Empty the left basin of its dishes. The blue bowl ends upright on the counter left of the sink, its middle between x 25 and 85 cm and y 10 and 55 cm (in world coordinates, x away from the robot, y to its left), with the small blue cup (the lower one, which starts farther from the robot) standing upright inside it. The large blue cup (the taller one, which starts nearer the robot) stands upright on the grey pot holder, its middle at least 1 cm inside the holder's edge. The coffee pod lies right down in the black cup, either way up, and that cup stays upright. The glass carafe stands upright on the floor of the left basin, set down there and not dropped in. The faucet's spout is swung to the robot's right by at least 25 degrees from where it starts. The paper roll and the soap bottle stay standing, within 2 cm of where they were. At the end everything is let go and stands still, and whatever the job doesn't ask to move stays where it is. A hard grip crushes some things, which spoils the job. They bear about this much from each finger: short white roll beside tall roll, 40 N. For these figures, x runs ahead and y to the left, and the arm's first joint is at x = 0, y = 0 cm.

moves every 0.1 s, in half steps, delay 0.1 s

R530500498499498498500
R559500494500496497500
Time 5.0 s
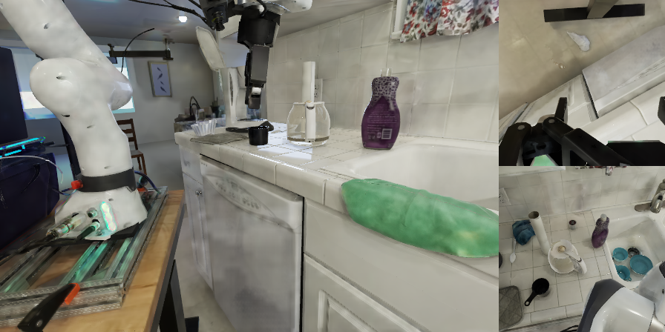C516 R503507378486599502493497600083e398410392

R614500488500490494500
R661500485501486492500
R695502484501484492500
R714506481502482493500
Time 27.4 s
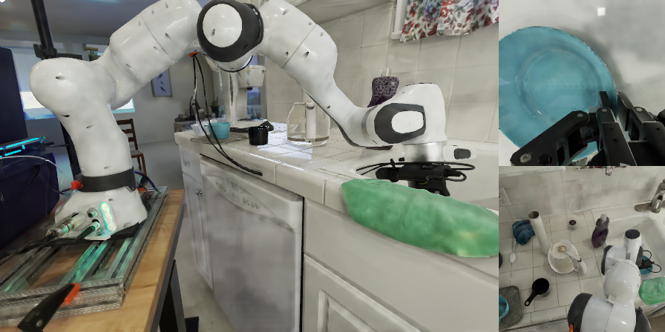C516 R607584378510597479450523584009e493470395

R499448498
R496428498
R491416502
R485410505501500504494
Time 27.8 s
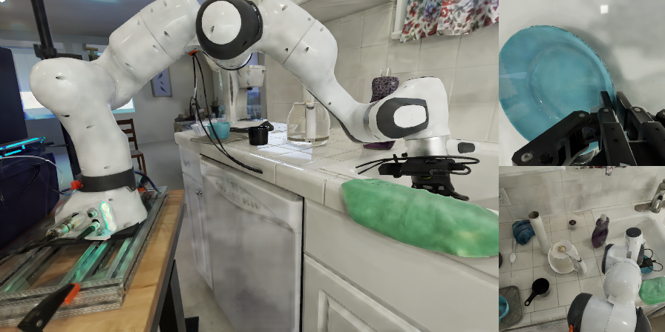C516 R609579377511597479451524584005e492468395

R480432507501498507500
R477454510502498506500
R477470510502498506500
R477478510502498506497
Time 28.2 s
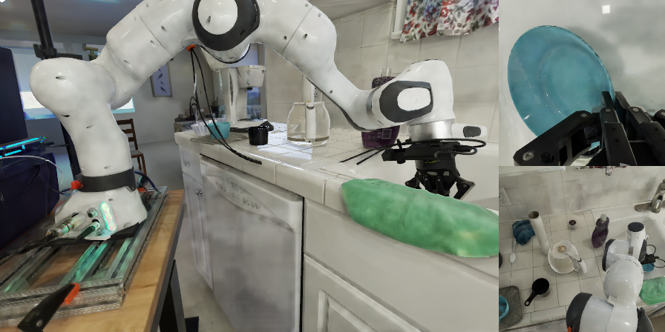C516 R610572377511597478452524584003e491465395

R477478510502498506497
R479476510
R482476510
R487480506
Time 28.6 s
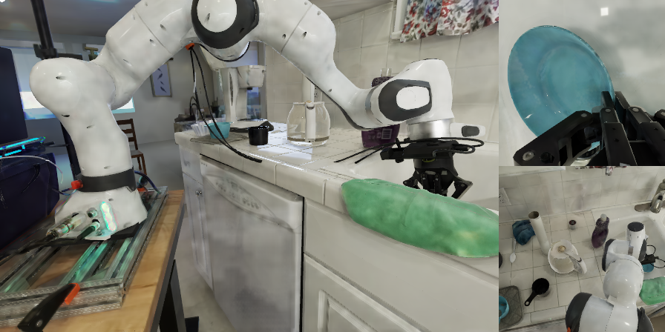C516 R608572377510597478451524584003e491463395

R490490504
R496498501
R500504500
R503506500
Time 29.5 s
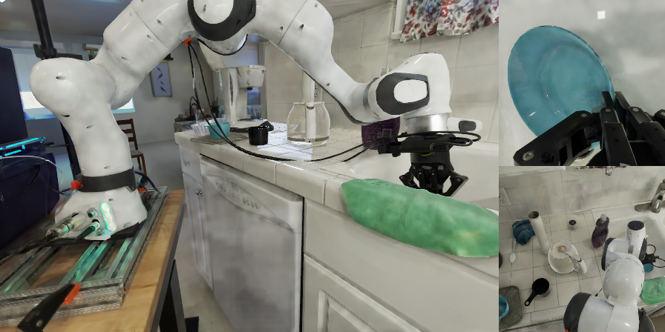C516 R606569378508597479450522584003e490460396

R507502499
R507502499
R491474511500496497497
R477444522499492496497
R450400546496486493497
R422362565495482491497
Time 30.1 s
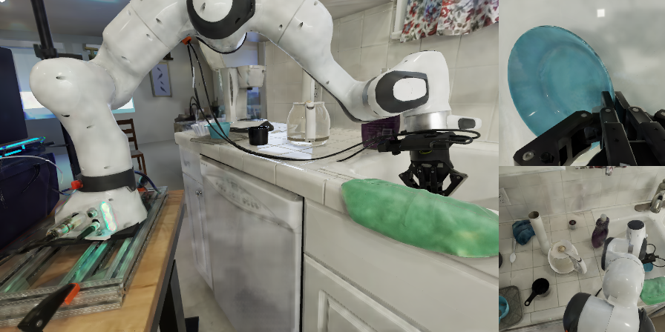C516 R606567380510597480449522583003e488457396

R394336579494480490497
R373328586492478491497
R362330585492478491497
R358336581492480488497
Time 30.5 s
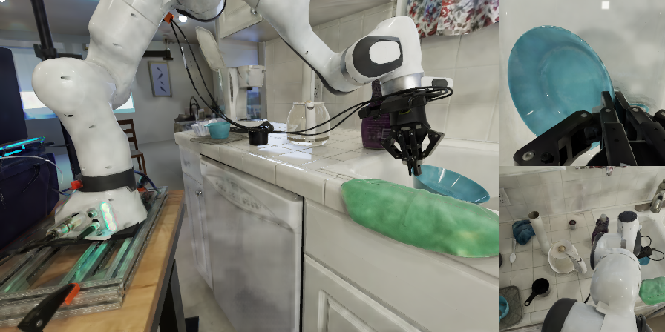C516 R598545392516597480442526577003e476439400

R360344579494480487497
R361350578493480485497
R361358584493480485497
R363364589493480485497
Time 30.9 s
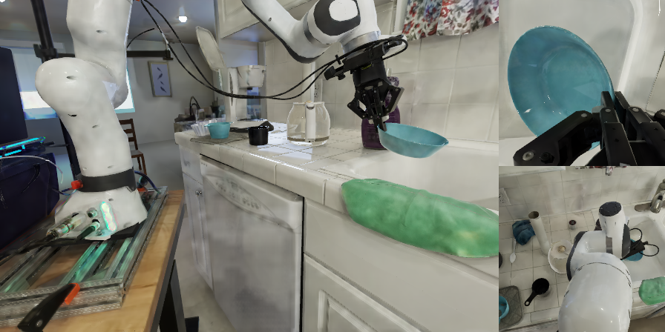C516 R583521405523595480434530569003e456421402

R360374598493478485497
R358384602493478485497
R355398607491478487497
R353410611491478487497
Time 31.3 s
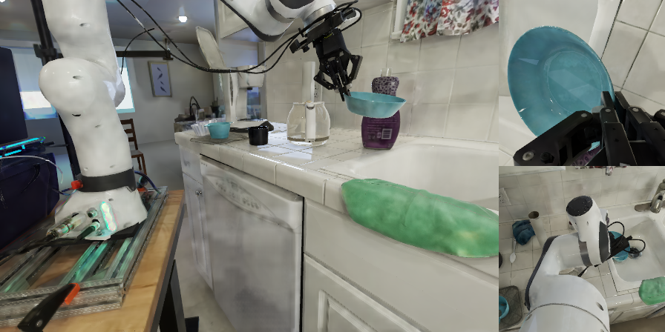C516 R566502423532593483427536558003e434411402

R356426617491478487497
R358440620491476487497
R361456623491476487497
R365468625493474485497
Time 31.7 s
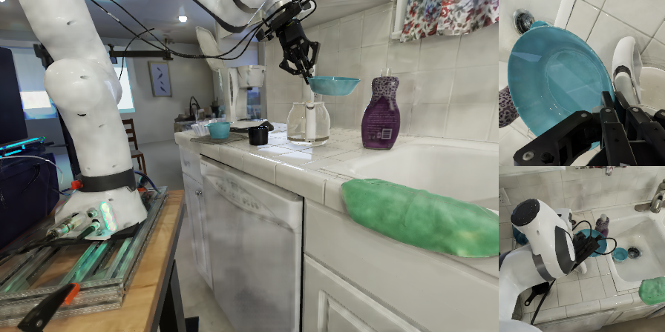C516 R546491445539591487421541545003e417408400

R370482628494474487497
R374492630494474487497
R381504632492474488497
R387510635492474488497
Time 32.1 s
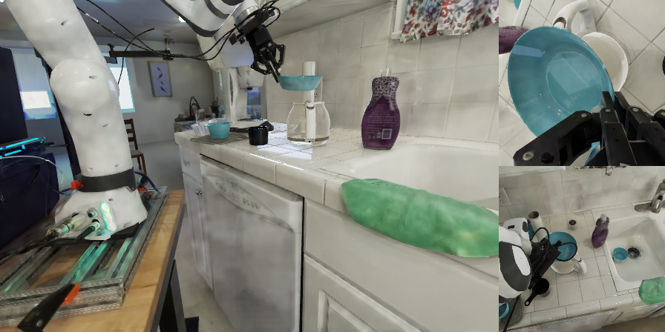C516 R527488468545589492416545530003e407409399

R397526637494474490497
R405540641495474488497
R432572633495476491497
R458598626495476491497
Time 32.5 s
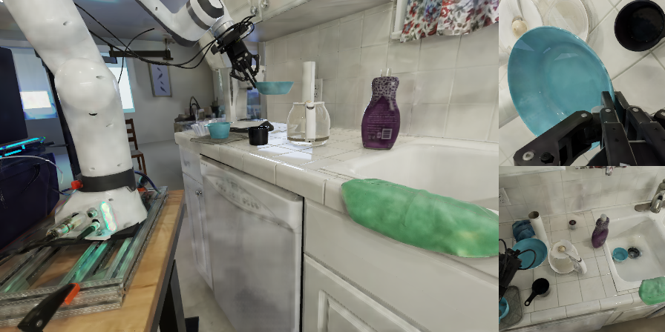C516 R509492490549587496414549513003e406409401

R503632595496484495497
R538654568499490498497
R558656542501496502497
R566650525501500502497
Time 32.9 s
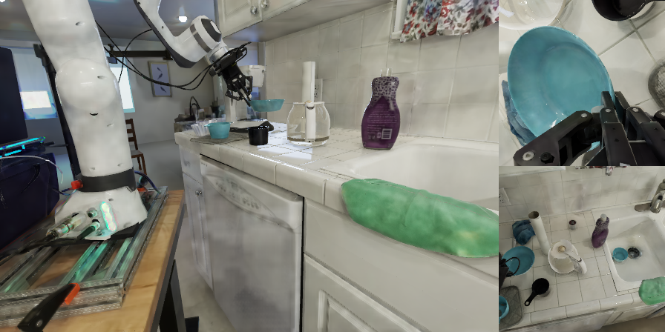C516 R506511501551586497414551502003e416409409

R552620521
R538594523506502500497
R524560524509502498497
R517534522507502496497
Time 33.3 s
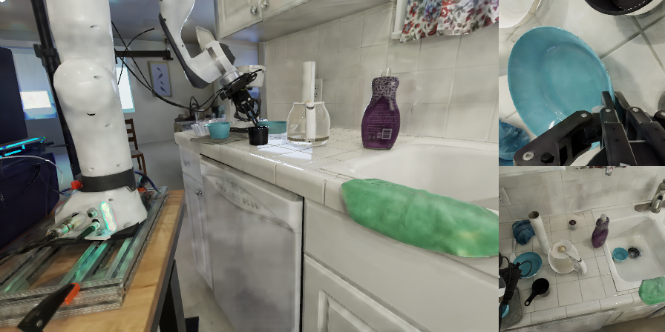C516 R512531501549587495413549500003e431413416

R513516518508502493497
R512508516508502493497
R509508513506502495497
R508510512507502496497
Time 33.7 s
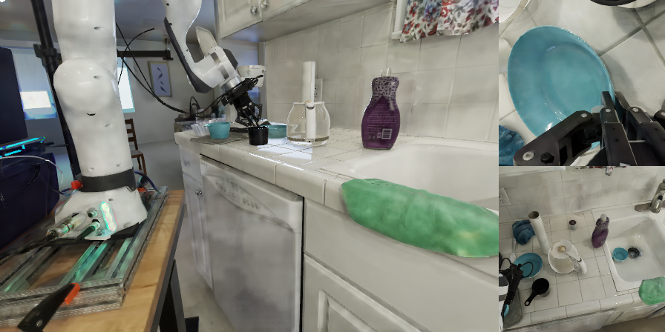C516 R513534502549587496413549500003e435414418

R508508512506502498521
R508508512506502498521
R508508512506502498520
R508506512506502498510
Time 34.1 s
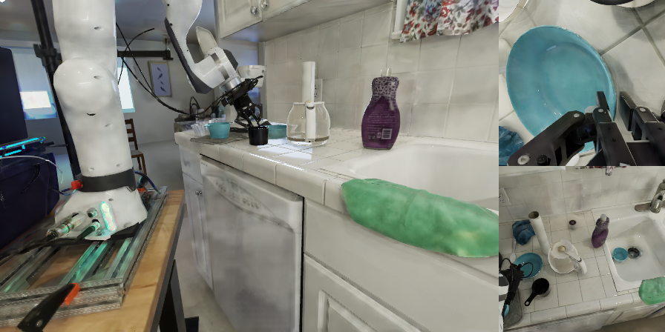C516 R513535502549587496413549500018e435414418

R509502513507502496500
R506500510505502496500
R504500507
R500500506
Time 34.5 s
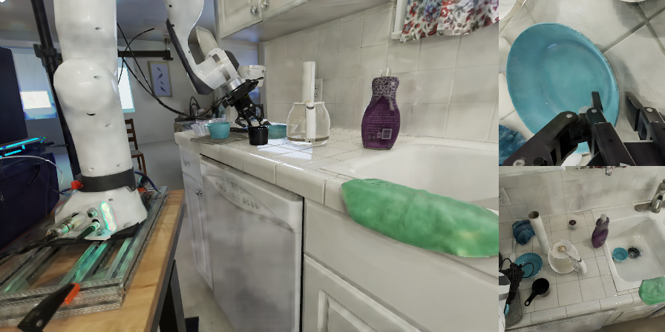C516 R514536503550586497414550502024e436414418

R498500504
hold
hold
hold
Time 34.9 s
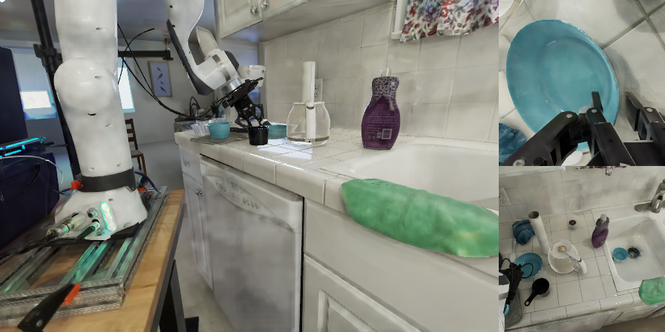C516 R514536504551586497414551503024e436415418

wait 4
R489468499
R476436500
R473408481
R473390460498498501500
R491390407
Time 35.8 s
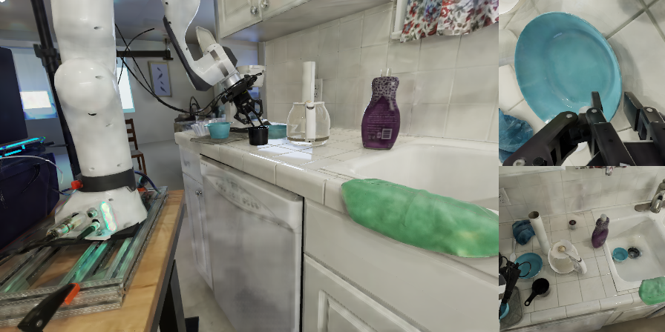C516 R513529506550586500414550505024e432413416

R506400360494496502500
R525412322495496504500
R538420306498496507500
R548430305501494507500
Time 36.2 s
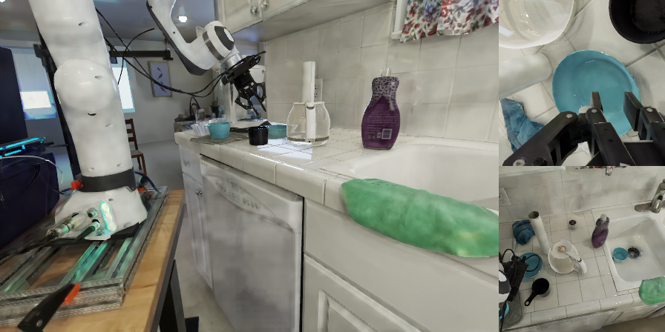C516 R516514491549587499413549504024e419409407

R550438311504492507500
R558452320505490509500
R565462327505488512500
R575476337506488513500
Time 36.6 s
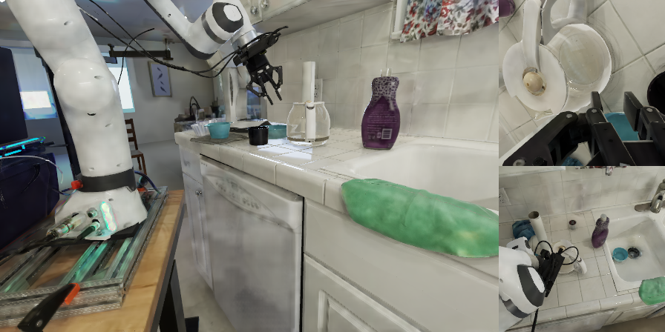C516 R528504463545589500411545504024e409408397

R585488344506486516500
R598500354507486518506
R612508363506486519506
R625526376504486520505
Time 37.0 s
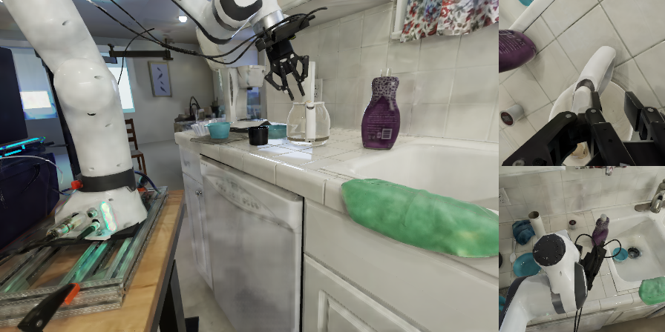C516 R541501437539592505408539503028e412409392

R633540385504486523500
R638562396504486523500
R644576404504486523500
R646596415503486521500
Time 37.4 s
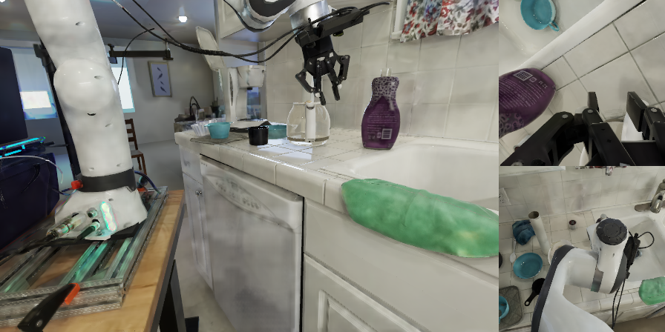C516 R559506417530595509405531501030e428410396

R647610423504486520500
R645628438503486519500
R643640448504488517500
R638650460506488516505
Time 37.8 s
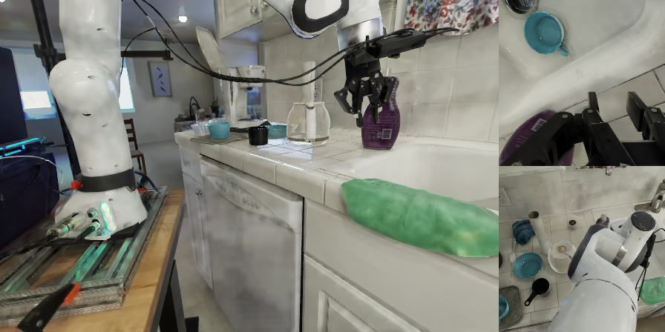C516 R578521403522597510403522498030e452419403

R632658473507488515505
R623664483510490512500
R615666493512490511500
R595654503512492508500
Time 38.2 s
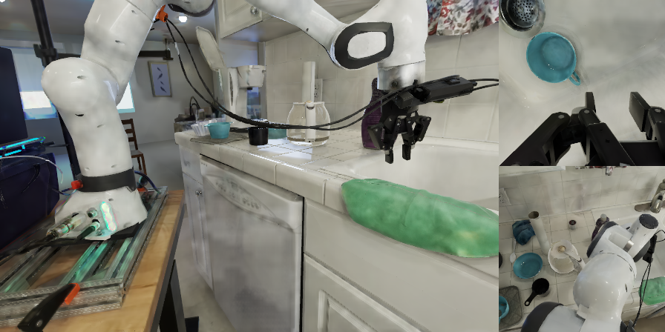C516 R595544397515598509401516495035e474436405

R576642508512492505500
R554608514511494504500
R539580514513494502500
R527542513513496499500
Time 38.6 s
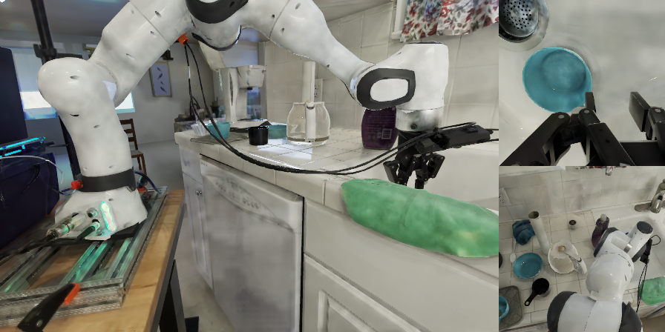C516 R604566396512599509401512493035e487454404

R518516511513496499500
R511502509513496499500
R505496509514498501500
R502498509514498501500
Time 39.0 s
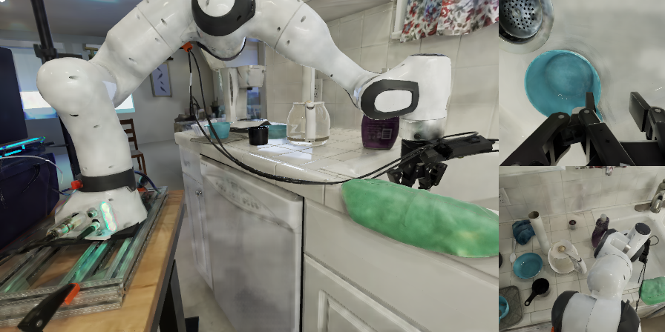C516 R607570397512599509401513493035e489460404

R499502508513498502500
R500502506511496501500
R500502503507498502500
R500502503
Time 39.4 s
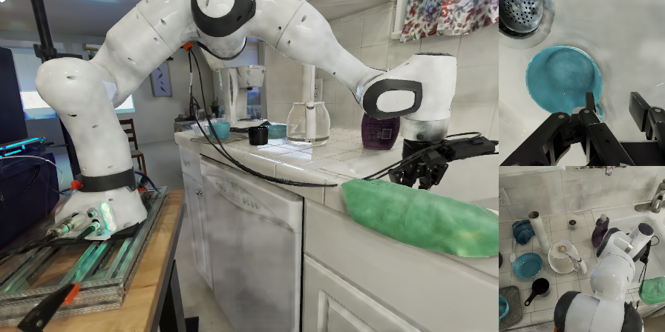C516 R607569397512598514401513493035e489460402

R498502504
R500502506
hold
hold
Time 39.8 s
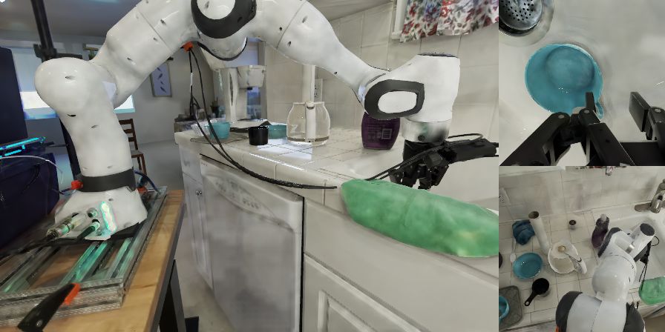C516 R607570398511598516401512492035e490461401

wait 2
R506522498500500500500
R514546498502500499500
R518566500
R523576502503500497500
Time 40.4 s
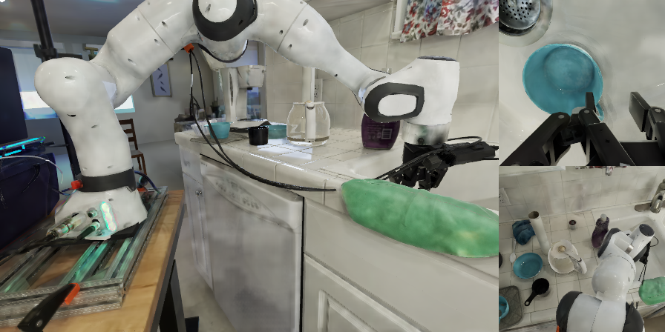C516 R607572398511598516401512492035e490463401

R524568500
R525556502
R526534499502500493465
R523518499502502493465
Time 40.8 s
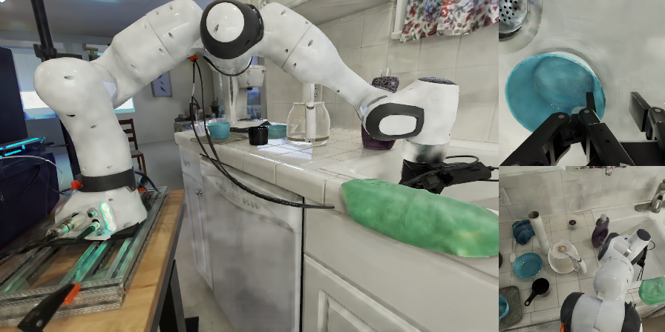C516 R608583399509598517401510492034e493470401

R520506499502502493468
R517500496500502494477
R515498495500502494486
R512500495502502496494
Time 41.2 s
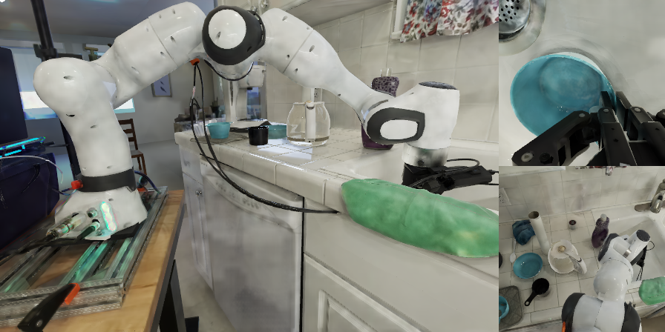C516 R609584399510598517401511492006e493473400

R506506498502502496495
R503508497
R500486497
R497464497
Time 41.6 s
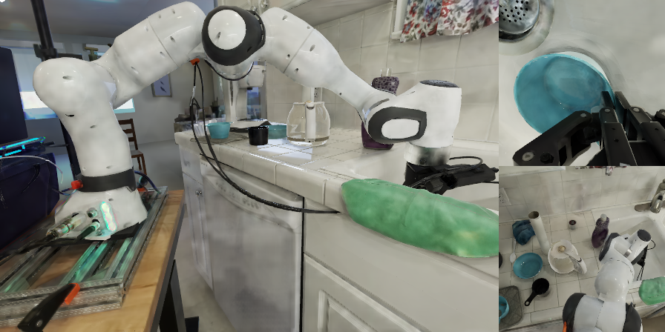C516 R611583399512598518401513493004e493473400

R496442498
R493420498
R490428498
R483444499
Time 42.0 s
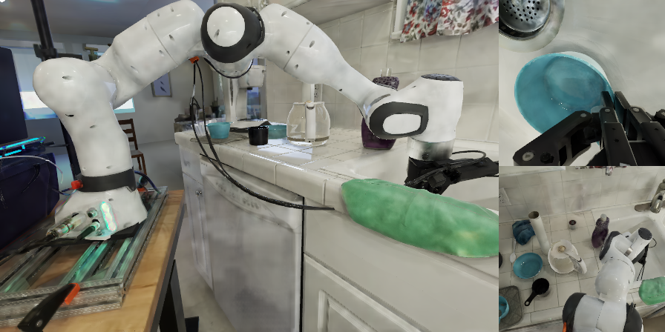C516 R613578399514597518401515493004e493471400

R475466498498500507496
R470480496498500507496
R472484495498500507496
R473484497498500507496
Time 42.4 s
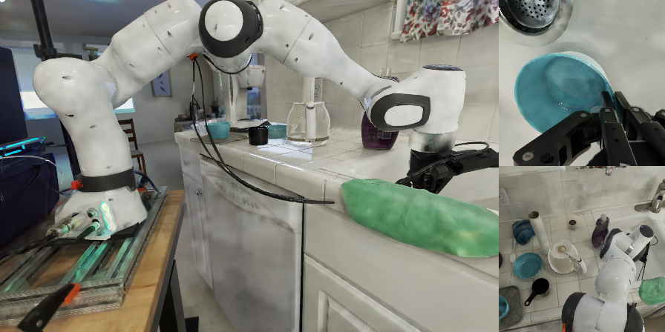C516 R613575399515597518402516493004e492469400

R476482497498500507496
R482484497
R489490499
R494498500
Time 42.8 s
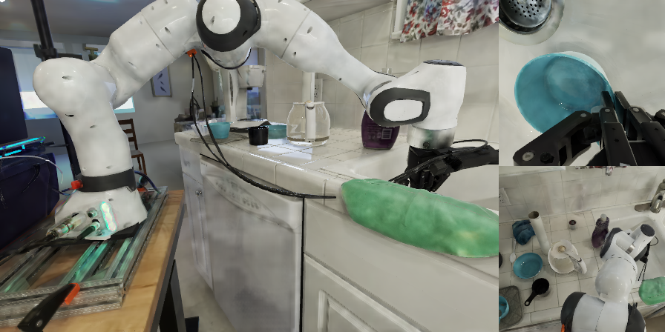C516 R610573399512598518401514492004e492466399

R500504500
R501508502
R504506502
R507504502
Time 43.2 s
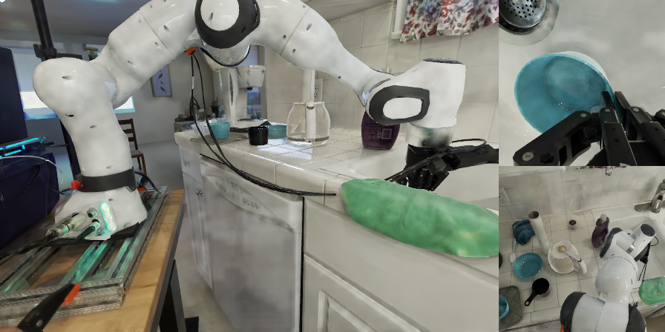C516 R609572399511598518401512493004e491465400

R507502499
R507502499
R507502496
R507502496
R507502496
R507502499
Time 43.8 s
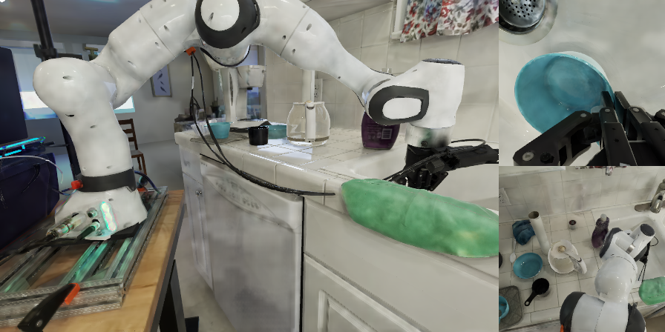C516 R609572399511598518401512493004e491465400

R507502499
R508502501
R506504500
R506504500
R503504500
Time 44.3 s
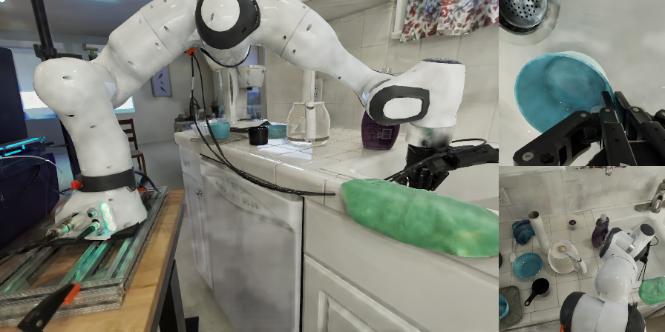C516 R610572399511598518401513493004e491465400

hold
hold
hold
hold
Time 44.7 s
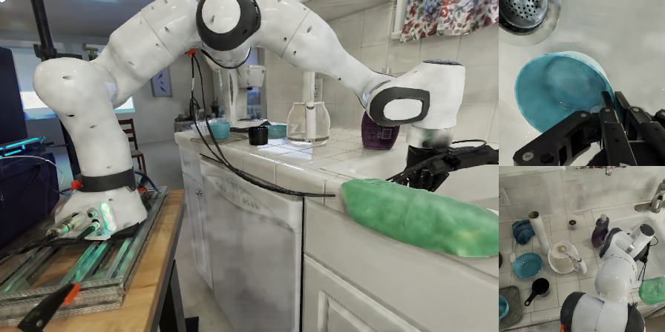C516 R610573399511598518401513493004e492466400

R496468490500504500496
R491440481502510499496
R471390475502518499496
R449348475503524497496
R416320488504526499496
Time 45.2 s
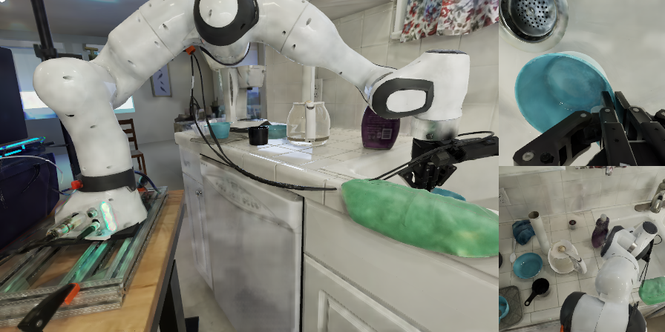C516 R612566396514598516401515499004e490461400

R389310503506524500496
R364316523504524502496
R347328534505522503496
R334346556505522503496
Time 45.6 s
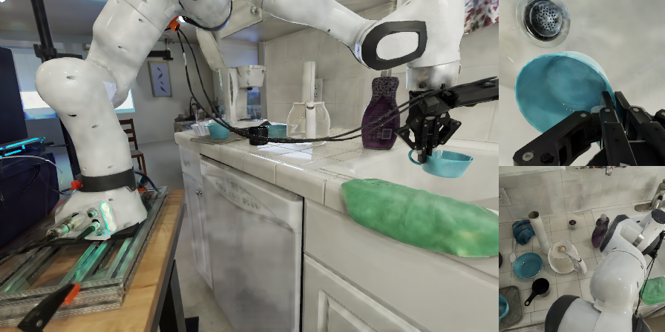C516 R605538394519597514402518512004e478441401

R329358571507520502496
R326374590507520502497
R330384603506518500497
R333398616506518500497
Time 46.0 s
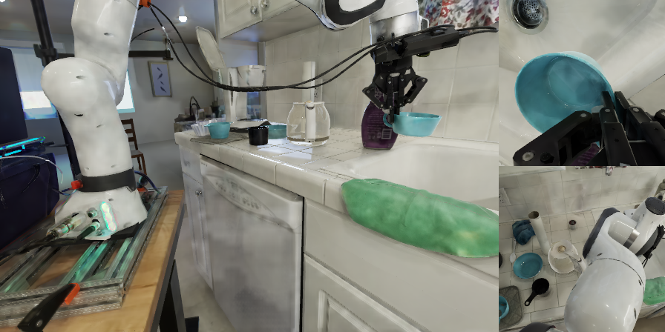C516 R588515404521597514404517523004e459423402

R339408623506518498497
R343418631506516498497
R349424634506516498497
R353432638506514498497
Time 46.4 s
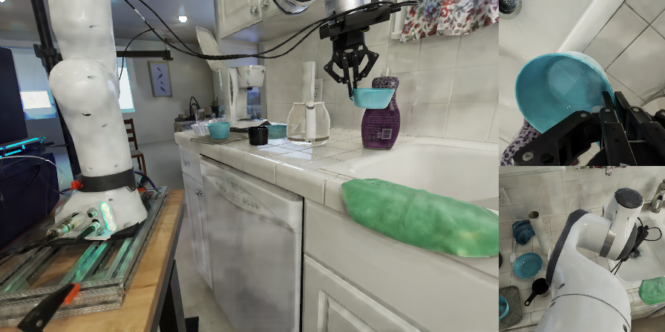C516 R570500423522597513407517533004e439413401

R357436637504514499497
R360440637503514500497
R360442635503514500496
R361450636501514502497
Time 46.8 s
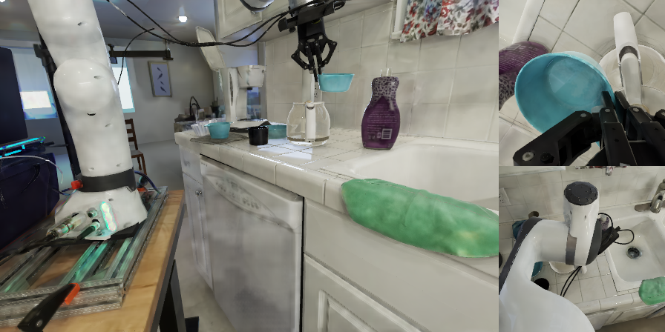C516 R553489446525596514411517542004e425409399

R364458636501514502497
R371482638500516503497
R377502639498516504497
R391538637497518505497
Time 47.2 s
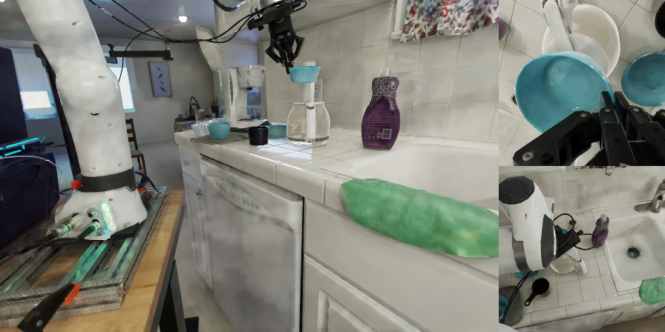C516 R536482471527595514415516550004e418408399

R402566635495518507497
R426604625495518507497
R449632618495518507497
R473648600495514504497
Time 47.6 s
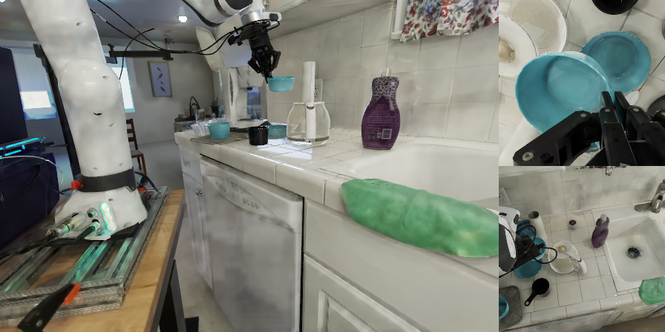C516 R522490492525596511420514558004e419409404

R488652584495512504497
R497630564498508504497
R502606548498506504497
R502562530
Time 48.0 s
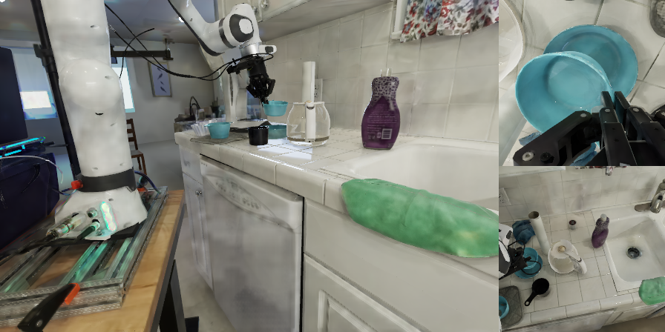C516 R520512504523597507424513563004e430412413

R500526518
R496502511
R492494507
R491494505
